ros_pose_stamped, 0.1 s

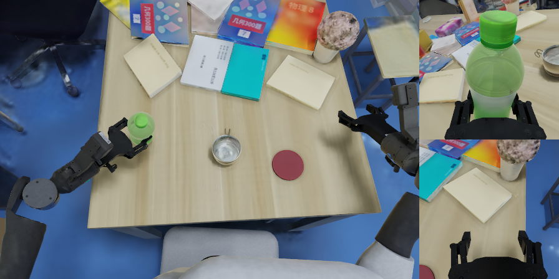R 471 -334 143, 81 20 -55, 26 -97 2, 72. L 401 225 148, 71 -65 -26, -70 -64 -31, 51. Camera 105 41 831, 37 1 -93, 3 -100 0
right_pose: {position: {x: 0.4715, y: -0.3337, z: 0.1431}, orientation: {x: -0.873, y: -0.119, z: -0.470, w: 0.052}}
right_gripper: {position: 0.0724}
left_pose: {position: {x: 0.4008, y: 0.2247, z: 0.1482}, orientation: {x: 0.682, y: -0.405, z: 0.596, w: 0.125}}
left_gripper: {position: 0.0511}

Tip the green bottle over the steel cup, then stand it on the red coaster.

left_pose: {position: {x: 0.4293, y: 0.1753, z: 0.1515}, orientation: {x: 0.623, y: -0.482, z: 0.611, w: 0.081}}
left_gripper: {position: 0.0106}
